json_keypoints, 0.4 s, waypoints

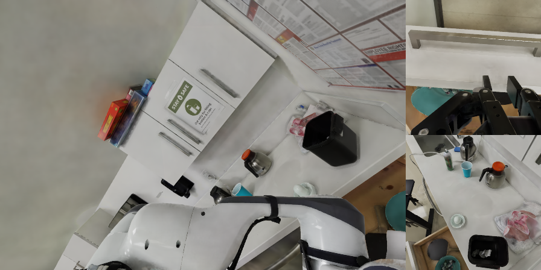R 323 -467 -12, 37 17 -91, -50 87 -4, 26. Camera 108 -664 597, 66 75 -7, 40 -43 -81
{"arm": {"points": [278.4, -487.1, 97.5, 334.7, -486.6, -10.9, 311.7, -446.8, -12.9]}}

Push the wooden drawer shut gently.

{"arm": {"points": [246.7, -504.3, 29.9, 309.0, -498.9, -75.1, 287.2, -458.1, -75.7]}}
